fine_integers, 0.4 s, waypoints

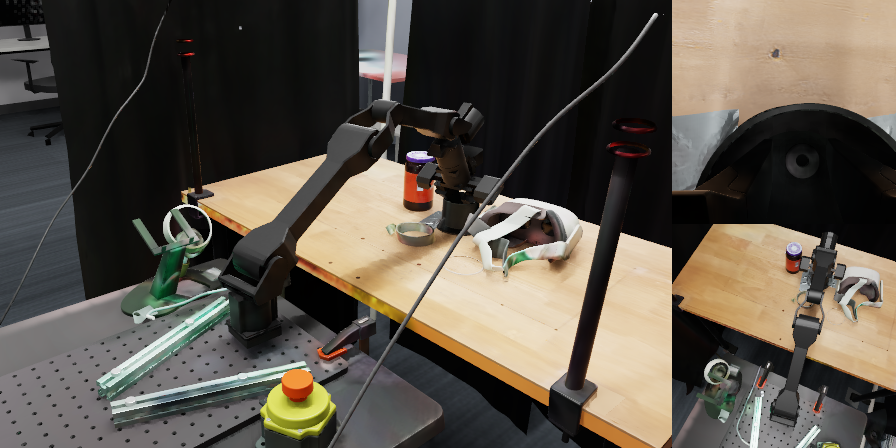R 611 111 44, 50 8 -86, 18 -98 1, 25. Camera -386 -706 547, 56 72 -40, 79 -61 0
61119,11082,4441,-29869,-2713,-8115,2545

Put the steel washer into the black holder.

60877,11132,4839,-29848,-2766,-8228,2936
